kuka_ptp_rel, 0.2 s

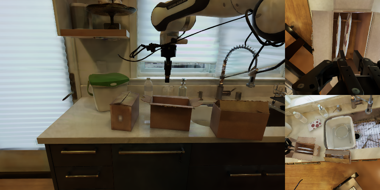R joints 14 14 -25 -83 6 96 121, 628 -72 268, 0 0 -100, 75 -67 0, 23. Camera 53 462 434, 79 -53 -30, -55 -83 0

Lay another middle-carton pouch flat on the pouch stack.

PTP_REL {A1 -0.41, A2 0.72, A3 0.05, A4 -0.42, A5 0.97, A6 0.13, A7 -0.35}
GRIP(22.6)
